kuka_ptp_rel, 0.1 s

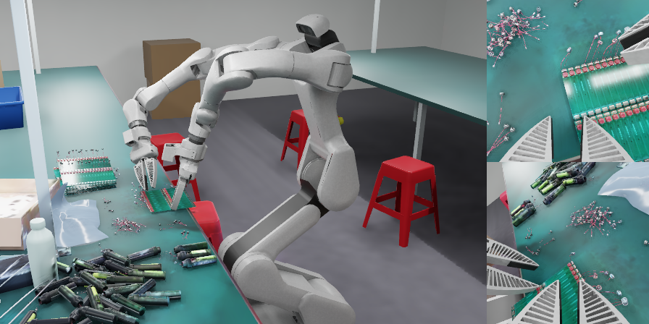R joints 8 -61 -108 -68 69 -15 65, 374 -204 72, 2 77 -64, 80 -40 -45, 21. L joints -32 3 127 -104 -163 -4 51, 306 -104 35, 32 -9 -94, -27 -96 0, 38. Base. Camera 692 1630 830, -33 -88 -34, -94 35 0

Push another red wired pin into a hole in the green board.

R: PTP_REL {A1 2.34, A2 1.46, A3 -0.96, A4 0.15, A5 -3.38, A6 -1.59, A7 1.59}
R: GRIP(22.4)
L: GRIP(38.5)
